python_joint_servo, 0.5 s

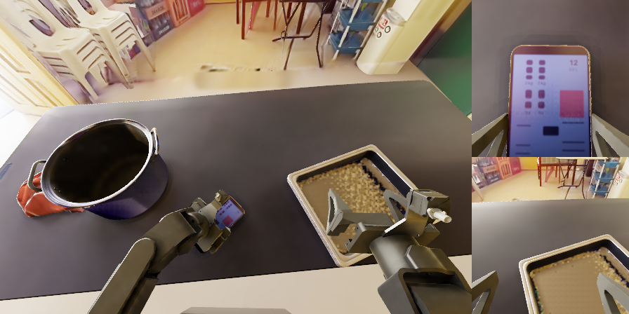R joints 1 6 -3 -113 -6 -1 42, 447 -248 235, 94 -3 -34, -3 -100 1, 99. L joints 18 -6 -25 73 12 -24 -57, 454 41 29, 35 -36 -86, -72 -70 0, 79. Camera 322 -28 564, 55 3 -84, 0 -100 -3
right.servo_j([0.016, 0.108, -0.048, -1.967, -0.102, -0.014, 0.726])
right.gripper.move(0.099)
left.servo_j([0.321, -0.112, -0.429, 1.269, 0.207, -0.421, -0.988])
left.gripper.move(0.079)

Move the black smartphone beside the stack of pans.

left.servo_j([0.283, 0.026, -0.459, 1.288, 0.091, -0.231, -1.016])
left.gripper.move(0.060)
